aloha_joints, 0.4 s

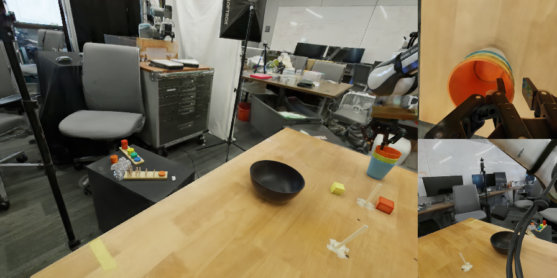R joints -29 51 -21 -81 11 126 24, 479 -522 114, -14 -4 -99, 95 26 -14, 25. Camera 430 436 440, 63 -63 -45, -67 -74 9
[-0.512, 0.885, -0.374, -1.412, 0.192, 2.192, 0.417, 0.30]

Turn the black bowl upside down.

[-0.519, 0.874, -0.365, -1.420, 0.190, 2.192, 0.410, 0.30]
